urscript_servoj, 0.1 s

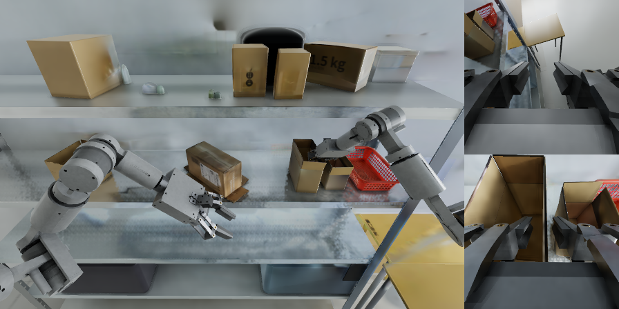R joints 152 -61 -107 -74 26 88 26, 849 -349 130, 68 0 -74, 0 -100 0, 33. L joints 36 86 -58 -110 -56 92 18, 479 13 176, 5 -70 -72, -97 15 -21, 40. Torso joints 323. Base. Camera 100 1 652, 83 0 -55, 0 -100 0
servoj([2.6518, -1.0613, -1.8670, -1.2999, 0.4608, 1.5348, 0.4520]) # right
rq_move(142) # right
servoj([0.6248, 1.4999, -1.0049, -1.9128, -0.9828, 1.6125, 0.3088]) # left
rq_move(119) # left
set_torso([0.323])
set_base([0.000, 0.000, 0.0000])

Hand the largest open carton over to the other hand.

servoj([2.6718, -1.0344, -1.8414, -1.4453, 0.4854, 1.6909, 0.4853]) # right
rq_move(139) # right
rq_move(113) # left
set_base([0.000, 0.000, -0.0001])
